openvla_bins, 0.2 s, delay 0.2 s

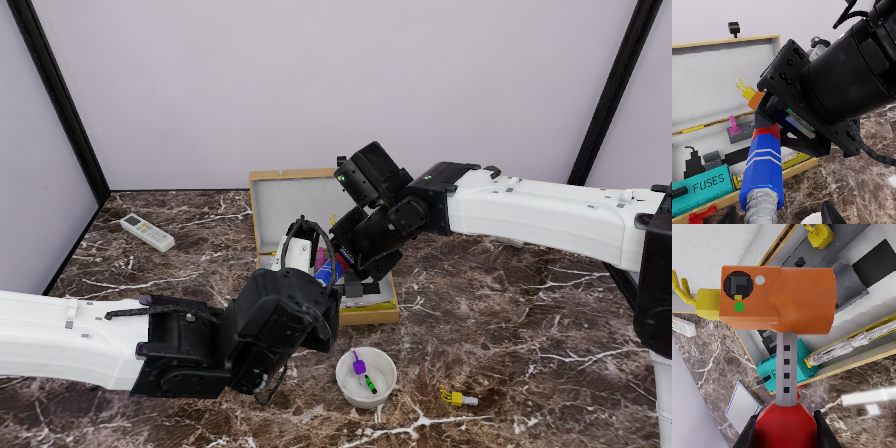R 9 58 723, -41 37 83, 66 75 0, 30. L -21 88 606, 36 -26 90, 93 14 -33, 50. Camera 663, -1 -76 -65

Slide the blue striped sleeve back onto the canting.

127 128 128 129 127 127 47 121 133 125 128 134 157 133
